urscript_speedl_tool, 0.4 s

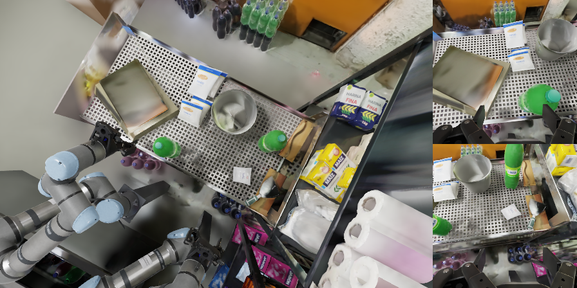R -27 897 -268, 29 87 40, 82 -1 -57, 87. L -365 907 110, 26 88 39, 84 0 -55, 87. Camera 1333, -1 100 8, 100 1 0

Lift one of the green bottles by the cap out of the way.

speedl(in_tool([0.000, 0.000, 0.000, 0.00, 0.00, 0.00]), a=5) # right
rq_move(1) # right
speedl(in_tool([-0.039, 0.143, 0.050, -0.20, 0.43, 0.35]), a=5) # left
rq_move(0) # left
